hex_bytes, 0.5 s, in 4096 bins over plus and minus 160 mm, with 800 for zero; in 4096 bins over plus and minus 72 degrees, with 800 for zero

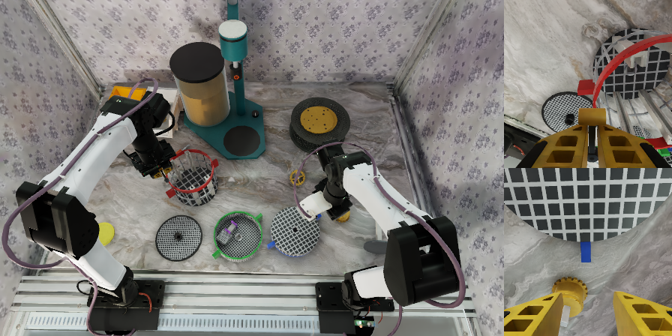R 203 804 311, 1 100 1, -49 0 87, 38. L -258 715 381, 1 100 -4, 84 2 54, 4. Camera 877, -1 88 48, 100 2 0

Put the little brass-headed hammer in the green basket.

80080080080080080095E273C7D84F7A482DA8BFFF
